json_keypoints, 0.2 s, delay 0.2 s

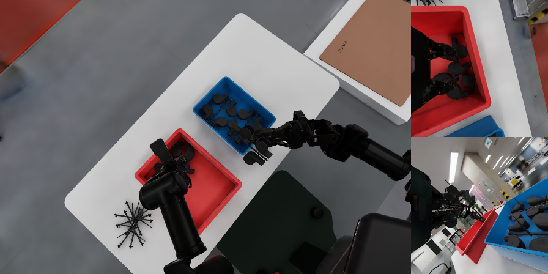R 422 -131 228, 68 73 -9, -55 43 -72, 3. L 611 108 28, 33 -10 -94, -27 -96 1, 44. Camera 401 112 1098, 16 -16 -97, -75 -66 -2
{"right": {"points": [340.1, -217.8, 238.2, 428.4, -135.8, 235.9, 415.5, -125.7, 219.1]}, "left": {"points": [572.1, 119.7, 140.4, 602.7, 77.0, 27.9, 620.1, 138.2, 27.4]}}

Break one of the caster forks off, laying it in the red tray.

{"right": {"points": [339.9, -217.6, 238.0, 427.3, -134.8, 234.6, 416.4, -126.3, 220.2]}, "left": {"points": [571.9, 117.8, 140.5, 600.6, 69.3, 27.5, 622.1, 144.9, 27.8]}}
